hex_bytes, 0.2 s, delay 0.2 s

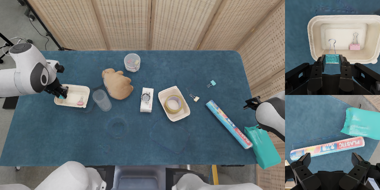R 500 684 164, 2 100 -1, 40 -2 -92, 85. L -427 754 297, -3 99 -15, 99 2 -12, 28. Camera 856, 0 93 37, 100 0 0

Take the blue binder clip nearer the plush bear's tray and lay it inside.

8047F87FF8008008000008048008077FD809800FF6
